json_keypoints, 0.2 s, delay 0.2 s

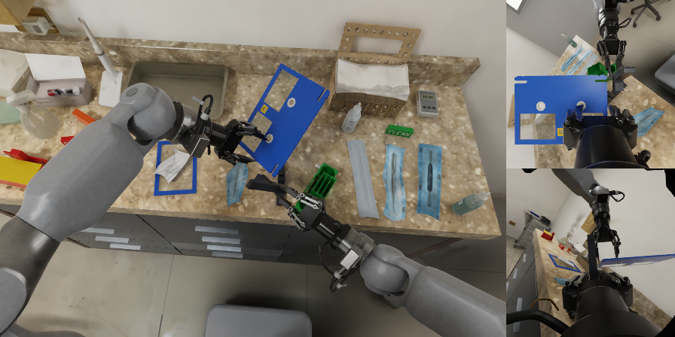R 461 -14 119, 59 81 -2, 65 -45 61, 20. L 545 37 159, 18 -69 -70, -64 46 -61, 59. Camera 176 24 821, 43 3 -90, 8 -100 0
{"right": {"points": [390.6, -110.9, 121.3, 447.9, -4.7, 106.3, 473.7, -22.6, 130.8]}, "left": {"points": [523.5, 119.3, 243.2, 519.8, 55.2, 134.3, 570.6, 18.7, 182.8]}}

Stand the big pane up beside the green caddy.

{"right": {"points": [399.3, -118.5, 130.3, 463.4, -17.0, 121.6, 476.3, -26.0, 134.0]}, "left": {"points": [523.5, 119.4, 243.5, 533.2, 46.0, 147.2, 557.8, 28.3, 170.8]}}
